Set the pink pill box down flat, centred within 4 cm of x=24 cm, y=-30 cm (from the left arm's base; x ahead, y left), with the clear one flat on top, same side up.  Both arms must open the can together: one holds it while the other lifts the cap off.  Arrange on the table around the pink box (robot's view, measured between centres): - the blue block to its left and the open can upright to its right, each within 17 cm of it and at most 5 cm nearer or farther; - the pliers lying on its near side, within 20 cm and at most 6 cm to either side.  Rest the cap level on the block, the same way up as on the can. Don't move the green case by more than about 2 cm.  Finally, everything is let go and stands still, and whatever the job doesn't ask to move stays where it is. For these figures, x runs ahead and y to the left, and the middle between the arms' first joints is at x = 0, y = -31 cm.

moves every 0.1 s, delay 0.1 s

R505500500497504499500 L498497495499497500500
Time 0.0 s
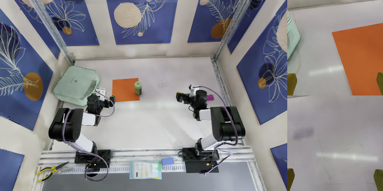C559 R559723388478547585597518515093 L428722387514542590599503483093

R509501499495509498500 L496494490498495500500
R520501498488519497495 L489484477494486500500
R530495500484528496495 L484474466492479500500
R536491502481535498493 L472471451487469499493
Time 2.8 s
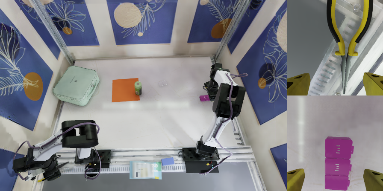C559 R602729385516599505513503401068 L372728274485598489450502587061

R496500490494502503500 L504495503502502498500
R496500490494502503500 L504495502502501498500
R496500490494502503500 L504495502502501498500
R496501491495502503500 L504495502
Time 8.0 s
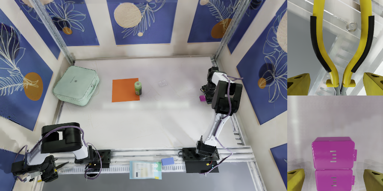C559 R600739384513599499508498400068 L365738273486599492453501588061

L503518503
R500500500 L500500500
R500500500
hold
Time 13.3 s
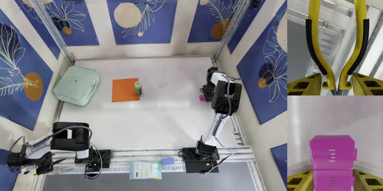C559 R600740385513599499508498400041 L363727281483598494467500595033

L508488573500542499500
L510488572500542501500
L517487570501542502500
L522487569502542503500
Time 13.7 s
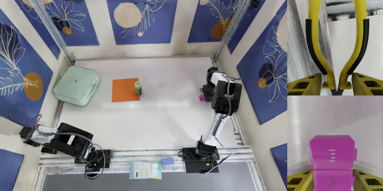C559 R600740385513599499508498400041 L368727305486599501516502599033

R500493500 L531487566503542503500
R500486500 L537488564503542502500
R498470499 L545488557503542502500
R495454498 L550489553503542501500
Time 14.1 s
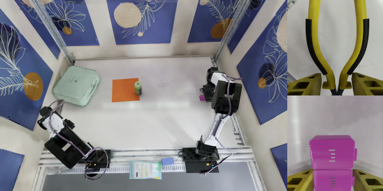C559 R599740385513599499508498400041 L380727326488599507562502578033

R479452494500494500500 L557489545503542501500
R464455488502488500500 L561489540503542501500
R443463479501482500500 L566489531504542500500
R431473470500478500500 L569489525504542500500
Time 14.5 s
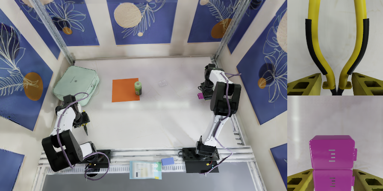C559 R592732385513599501516499401041 L401727339494599512593502538033

R426481466499476500500 L571490515504541499500
R426484467500476500500 L572490509504542499500
R429484470501477500500 L573490499504542499500
R430484473502478500500 L574490492504542498500
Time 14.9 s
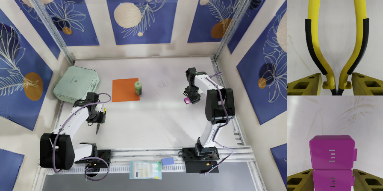C559 R566729376512599502543497410041 L425727342500599513599501488033

R430486473502478500500 L575491486503541498500
R431487473502479500500 L575491483503539497500
R431488472502479500500 L574492482503539497500
R432488473502480500500 L573493482502540497500
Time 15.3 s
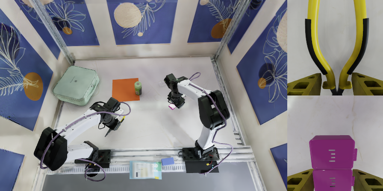C559 R539729367510599506567497426041 L448727333506599511581501442033

R432489475502480500500 L575494482503541496500
R430490479502480500500 L578494481503542495500
R430494480501480499500 L581494479502543494500
R432495479500480498500 L582495477502543494500
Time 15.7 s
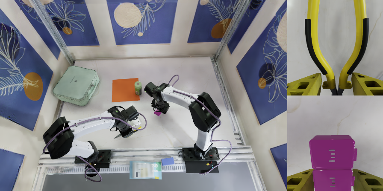C559 R514728358507599510585500447041 L469728324508599505546501411033

R444500483500482498500 L572500480501538493500
R456504486500485498500 L561505483501532494500
R479514493500491497500 L541515491500520495500
R491521499501495498500 L528523497501511495500
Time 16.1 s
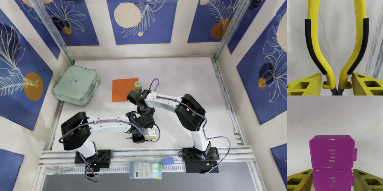C559 R494732351505599511593499464041 L487731316511599500508500400033

R497519504 L520520502501504494500
R498516506 L515518501500502495500
R498513506502498500500 L512515500500501496500
R498511506502498501500 L512513500500501496500
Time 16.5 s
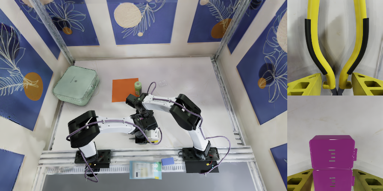C559 R493738350507599509594497465041 L490738316513599501503500400033

R499506505 L510509500500501497500
R500504505 L509505499
R501503504 L508505499
R501503504 L508505499
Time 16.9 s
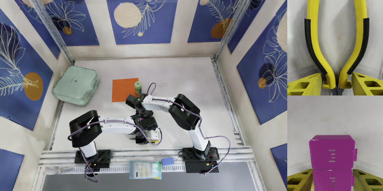C559 R493739350506599510594497465041 L491739317514599501503501400033

R501503504 L507505499
R501503504 L507505499
R501503504 L507505499
R501503504 L507505499
R501503504 L506505499
R501503504502498500525 L506505499499500499525
R501503504502498500525 L506505499499500499525
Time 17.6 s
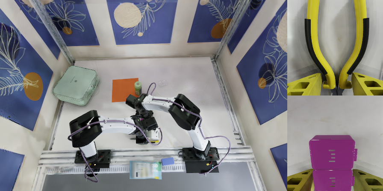C559 R493739351506599510594498465045 L492739317515599501503501400038

R500503504502498500516 L504503498499500499515
R500500500500500500500 L500500500500500500500
L500500500
R500499500
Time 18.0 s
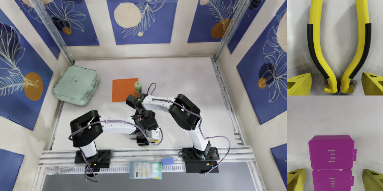C559 R493739351506599510594498465065 L493740317516599502503501400057

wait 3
R499492500 L498494499
R499486500 L497487499
R499471500500500500506 L497472499
R498456501500500500506 L498457498
R499453509508492498506 L508454489
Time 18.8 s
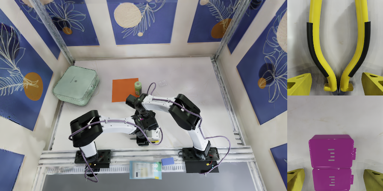C559 R493738351507599510594497465070 L492738317515599501502501400057

R502456516516483496500 L516457480500498500500
R507465525525474494505 L526472463499495503500
R508469536532469494500 L533482453499491506500
R506473546537466497505 L539494448499488508500
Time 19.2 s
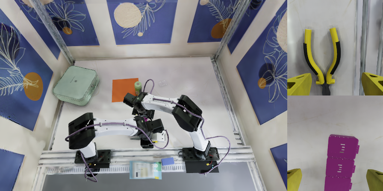C559 R492731353507598521598498479076 L501727309518598500498500400057

R499473555540465500500 L540500449500486510500
R492471561542464505505 L536502457501484509500
R486467566543464510500 L532501463502484508500
R485464567544465515505 L519499477503486507500
